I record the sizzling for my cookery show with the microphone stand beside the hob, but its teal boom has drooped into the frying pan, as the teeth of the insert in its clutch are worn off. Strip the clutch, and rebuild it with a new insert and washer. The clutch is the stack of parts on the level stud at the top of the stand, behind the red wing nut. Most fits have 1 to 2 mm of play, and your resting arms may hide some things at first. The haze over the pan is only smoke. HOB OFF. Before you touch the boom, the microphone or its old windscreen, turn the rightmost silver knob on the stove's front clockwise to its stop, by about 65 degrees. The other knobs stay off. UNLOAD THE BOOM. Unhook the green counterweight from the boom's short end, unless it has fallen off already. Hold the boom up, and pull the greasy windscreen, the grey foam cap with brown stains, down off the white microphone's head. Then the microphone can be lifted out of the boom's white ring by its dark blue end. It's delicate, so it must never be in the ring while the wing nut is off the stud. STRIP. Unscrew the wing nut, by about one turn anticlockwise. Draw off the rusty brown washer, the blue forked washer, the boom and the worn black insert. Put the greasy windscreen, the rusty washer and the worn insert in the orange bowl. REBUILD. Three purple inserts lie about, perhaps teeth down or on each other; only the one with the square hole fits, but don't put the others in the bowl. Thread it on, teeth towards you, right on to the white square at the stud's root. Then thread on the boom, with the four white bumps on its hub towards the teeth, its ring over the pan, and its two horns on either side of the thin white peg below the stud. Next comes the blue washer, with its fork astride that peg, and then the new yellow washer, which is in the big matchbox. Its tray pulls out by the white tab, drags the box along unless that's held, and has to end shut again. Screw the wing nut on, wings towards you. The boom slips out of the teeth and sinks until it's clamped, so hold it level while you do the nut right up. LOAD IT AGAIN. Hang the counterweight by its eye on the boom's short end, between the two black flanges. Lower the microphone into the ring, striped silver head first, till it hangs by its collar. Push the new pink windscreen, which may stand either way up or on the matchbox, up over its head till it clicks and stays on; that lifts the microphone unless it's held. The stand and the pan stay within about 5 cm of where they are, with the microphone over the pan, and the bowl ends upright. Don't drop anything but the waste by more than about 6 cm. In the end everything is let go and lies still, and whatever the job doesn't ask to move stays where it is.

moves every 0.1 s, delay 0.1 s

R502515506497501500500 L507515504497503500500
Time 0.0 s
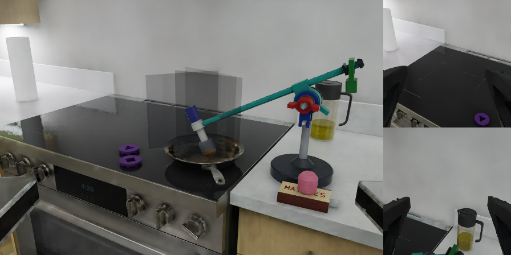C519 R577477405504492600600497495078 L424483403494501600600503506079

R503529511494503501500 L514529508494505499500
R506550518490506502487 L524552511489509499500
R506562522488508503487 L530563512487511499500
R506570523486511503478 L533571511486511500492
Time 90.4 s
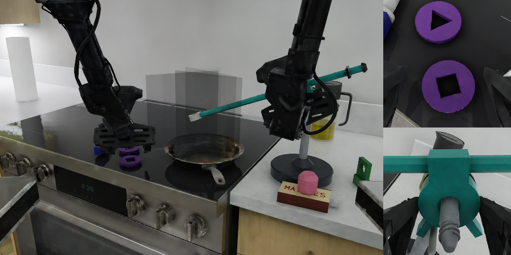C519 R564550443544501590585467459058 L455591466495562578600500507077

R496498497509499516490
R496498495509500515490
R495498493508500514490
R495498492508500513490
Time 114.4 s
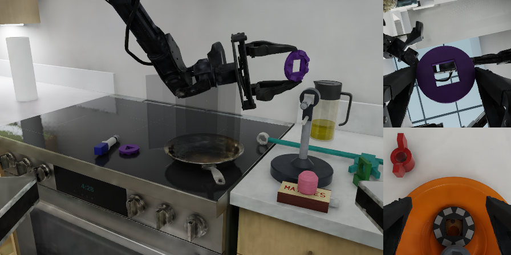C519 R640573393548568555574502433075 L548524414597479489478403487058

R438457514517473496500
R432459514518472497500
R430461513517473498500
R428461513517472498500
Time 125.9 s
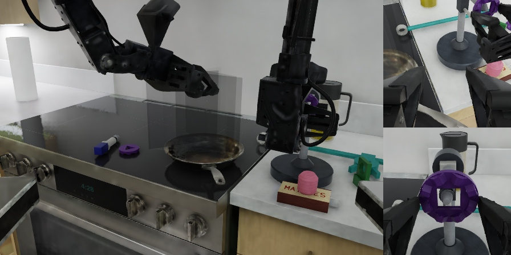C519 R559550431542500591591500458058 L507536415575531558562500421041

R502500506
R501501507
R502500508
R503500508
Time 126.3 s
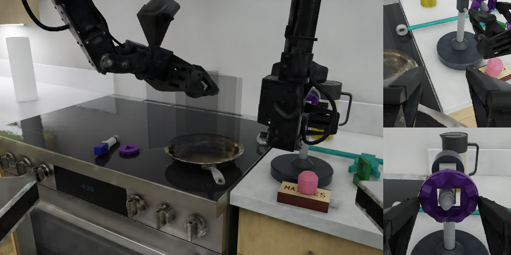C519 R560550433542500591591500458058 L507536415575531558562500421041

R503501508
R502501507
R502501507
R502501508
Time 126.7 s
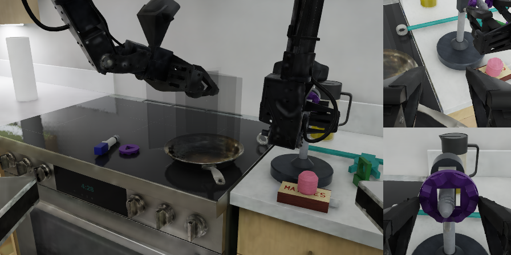C519 R561550435542500591591501458058 L507536415575531558562500421041

R503501507
R503501508
R502502508
R502501508
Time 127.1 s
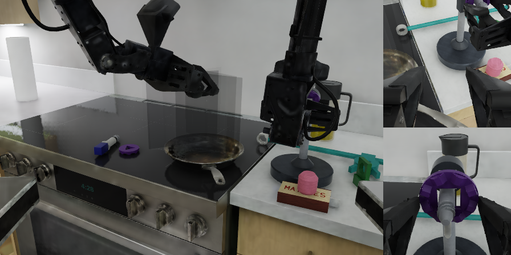C519 R562549438542500591591501458058 L507536415575531558562500421041

R501501508
R502502508
R502502508
R503502507
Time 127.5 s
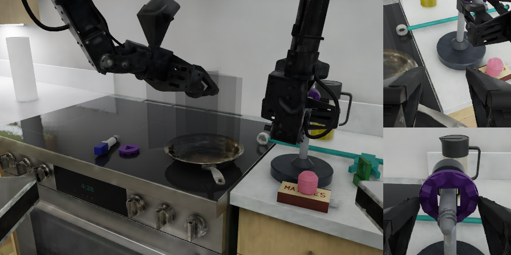C519 R563549440542500591591501458058 L507536415575531558562500421041

R503503508
R503503507
R501503505
R500504502
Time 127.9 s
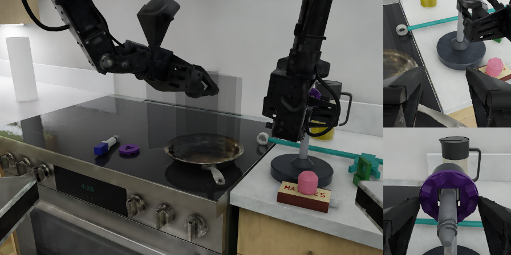C519 R564549442542500591591501458058 L507536415575531558562500421041

R499504501
R499504501
R499503501
R499503500
R500503500
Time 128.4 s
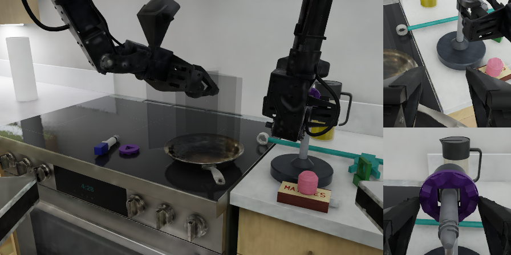C519 R563549443542500591591501458058 L507536415575531558562500421041

R500502500
hold
hold
hold
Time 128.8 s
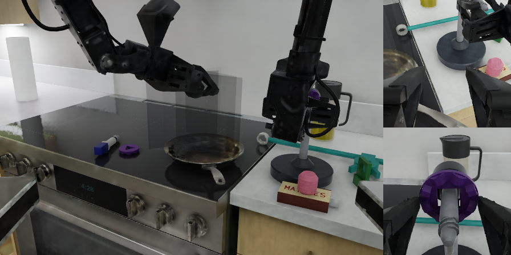C519 R563550443542500591591501458058 L507536415575531558562500421041

hold
R501500501
R502500501
R501499502
R502499503
R502500503
R502499503
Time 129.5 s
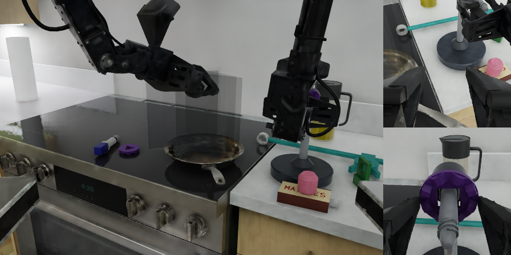C519 R564550443542500591591501458058 L507536415575531558562500421041

R502500503
R502499504
R502499505
R502500505
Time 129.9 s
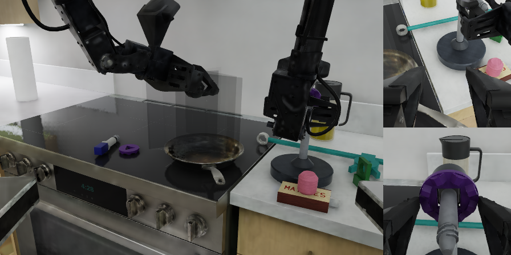C519 R565550445542500591591501458058 L507536415575531558562500421041

R503499505
R502500504
R502500504
R502500504
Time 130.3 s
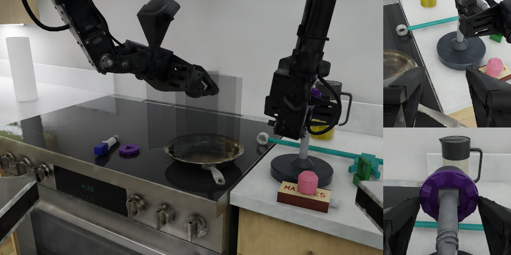C519 R565550446542500591591501458058 L507536415575531558562500421041

R502500504
R501500503
R501501503
R502501503
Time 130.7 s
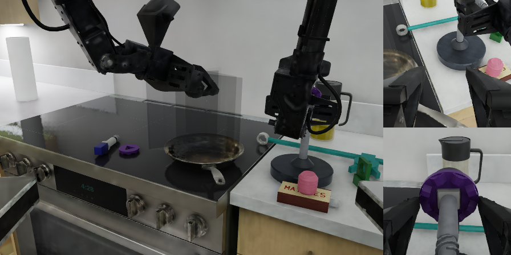C519 R566550447542500591591501458058 L507536415575531558562500421041

R501500503
R502500503
R500500500
hold
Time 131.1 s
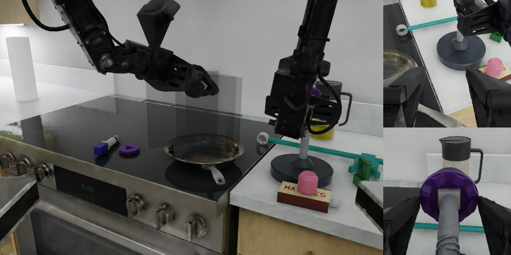C519 R566550447542500591591500458058 L507536415575531558562500421041

R500500499
hold
R500500499500500500518
R500500499500500500518
R500500499500500500514
hold
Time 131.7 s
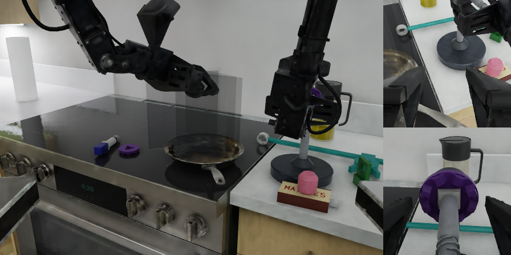C519 R566550447542500591591500458075 L507536415575531558562500421041

hold
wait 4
R494500486
R487500474
R478500462
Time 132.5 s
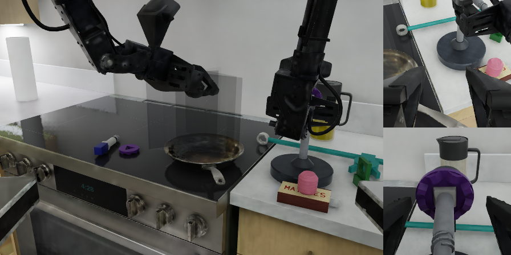C519 R566550443544500590590500456075 L507536415575531558562500421041

R472497456
R479502459495498502500
R485505464491497505500
R504517473481496511500
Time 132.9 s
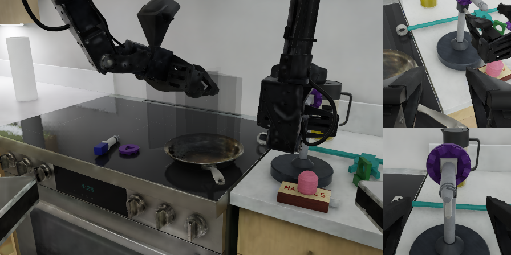C519 R558552429541506591591500459075 L507536415575531558562500421041

R518527480472495515500
R539533488467496518500
R556535492465498519500
R564532505465499520500
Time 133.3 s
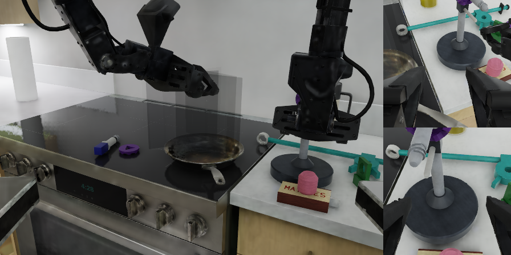C519 R569563424531546583593504463075 L507536415575531558562500421041

R563528515466498521500
R557521531467497521500
R536510525479497513500
R534506533479497512500
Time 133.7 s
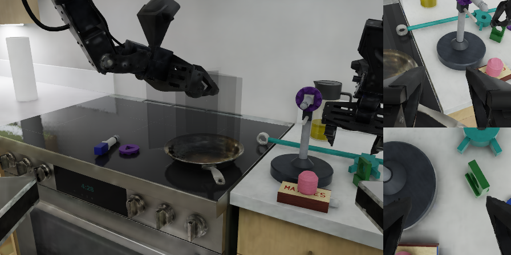C519 R590573431517580558591511459075 L507536415575531558562500421041

R535512541473498513500
R532510530478501509500
R540511531475502506500
R535515535473501506500
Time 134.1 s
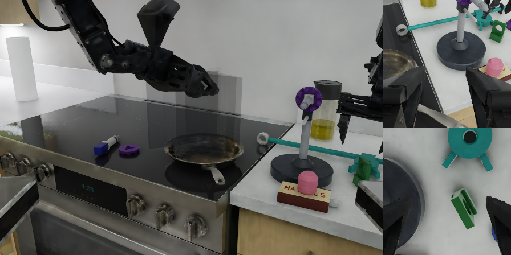C519 R599577442505594533589510456075 L507536415575531558562500421041

R534517537470503506500
R528517527477504504500
R519517518484503502500
R511515511492501501500
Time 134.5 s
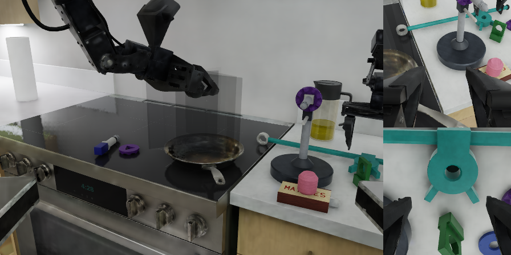C519 R607586451500600502587501451075 L507536415575531558562500421041

R507514507
R506505506
R505498507
R505493507
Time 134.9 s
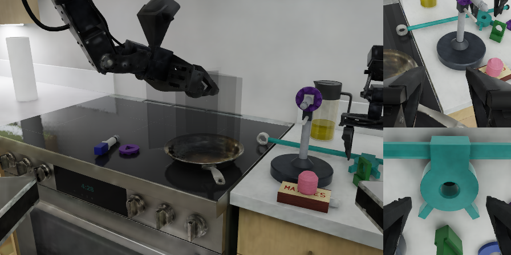C519 R608592452499600497587499451075 L507536415575531558562500421041

R505492506
R505492507
R505491507
R503493505
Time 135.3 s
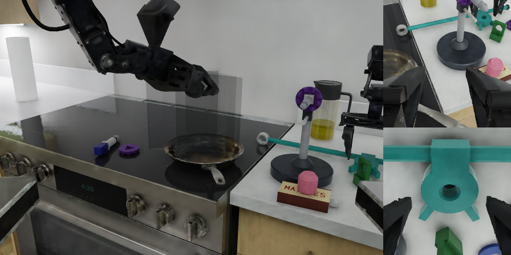C519 R608591453500600498587500451075 L507536415575531558562500421041

R502495503
R501496502
R501496502
R501496502
R502496502
R500497502
R500497502
R500498501
R500498501
R500498501
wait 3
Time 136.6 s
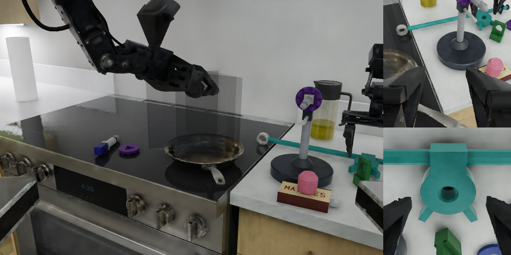C519 R609590453500600499587500451075 L507536415575531558562500421041

hold
R500503501503501498500
R500508501506501496500
R499513499505501497500
R498515498503500498500
R497516497
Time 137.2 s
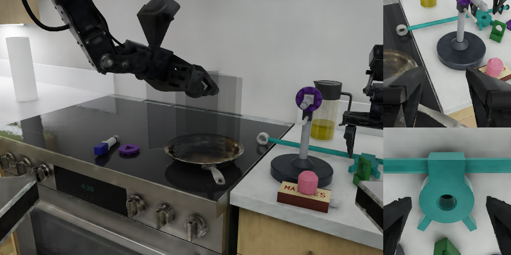C519 R611592455504600506587500450075 L507536415575531558562500421041

R496517497
R495516494
R495516492497500501500
R495515493497500501500
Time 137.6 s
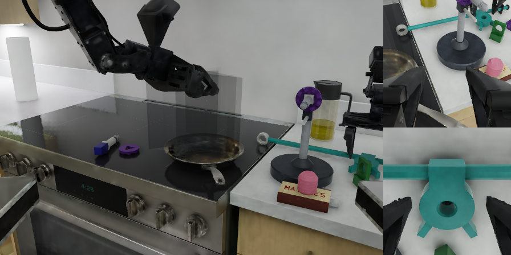C519 R611592456505600508587500450075 L507536415575531558562500421041

R495515493497500501500
R496515492497500501500
R495515493497500501500
R496510495498500501470
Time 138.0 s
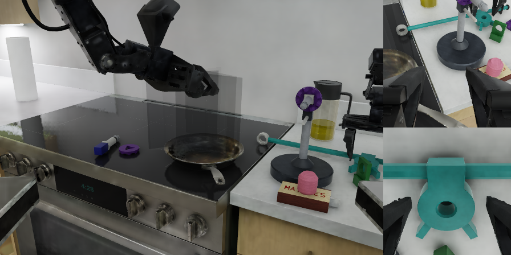C519 R611595455504600507587500450075 L507536415575531558562500421041

R497506497499500501470
R496503499499500501482
R498503498499500500488
R498503498499500500488
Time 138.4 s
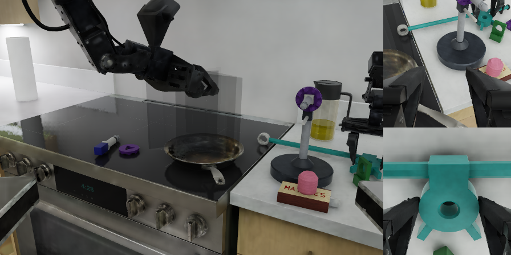C519 R610596454504600506587500450058 L507536415575531558562500421041

R498502499499500500488
R498502499
R498502498
R499491499
R499481499
R501466501508501498490
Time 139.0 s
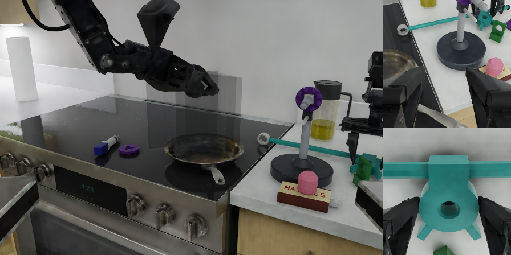C519 R610595453503600505586500449058 L507536415575531558562500421041

R506454503516502496490
R510438504530506493490
R511431498538509491490
R504430487542511491490
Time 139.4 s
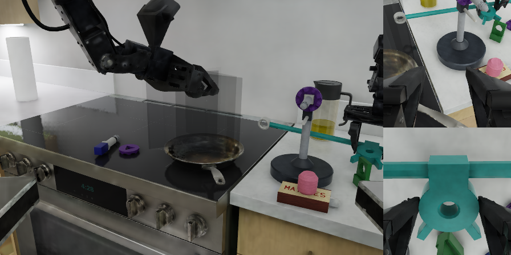C519 R609582452509595530585509447058 L507536415575531558562500421041

R497433476541511491490
R487438468540510490490
R482442464538509490490
R471450462535508489490
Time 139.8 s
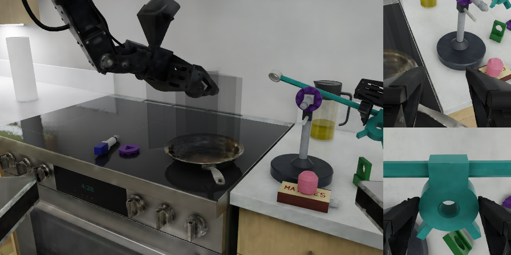C519 R606562442523570568579527445058 L507536415575531558562500421041

R467456460532507489490
R460468459525506487490
R457477458520506486490
R452486460515504482490
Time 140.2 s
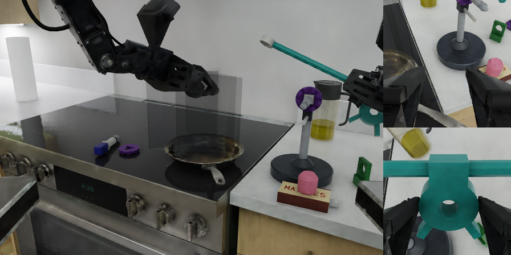C519 R592550429536540584579535450058 L507536415575531558562500421041

R450493460511503478490
R448498469508501473490
R446499479508499470490
R449503494507498473490
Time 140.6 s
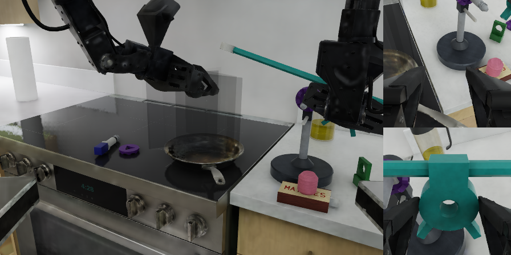C519 R571548419543516589587518454058 L507536415575531558562500421041

R453507504506498477490
R466509509504499484490
R475510509502500489490
R486507510501500494490
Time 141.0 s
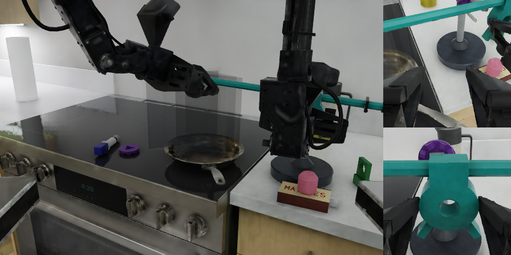C519 R556551422542502591591502458058 L507536415575531558562500421041

R494505511501501496490
R502501509
R506497507
R510496505
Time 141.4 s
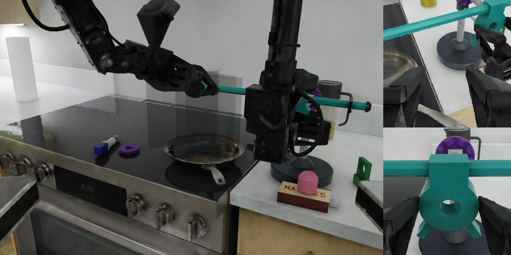C519 R553552425542500591591501458058 L507536415575531558562500421041

R510495505
R508494503
R506494501
R504495500
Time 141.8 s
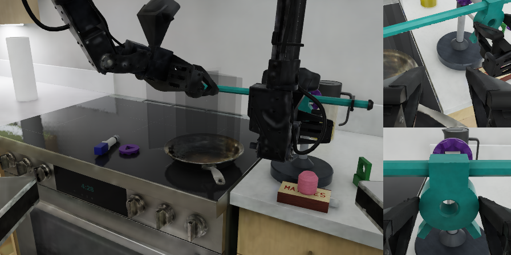C519 R555552426542500591591500458058 L507536415575531558562500421041

R505495500
R505495500
R505495500
R504496499
R504497499
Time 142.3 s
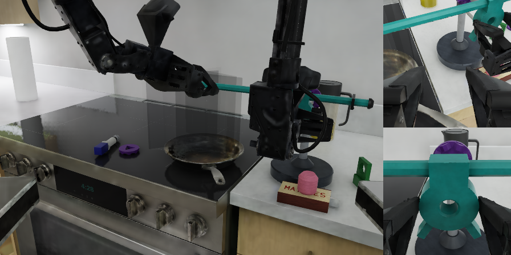C519 R555551427543500590590500457058 L507536415575531558562500421041

R502499499
hold
hold
hold
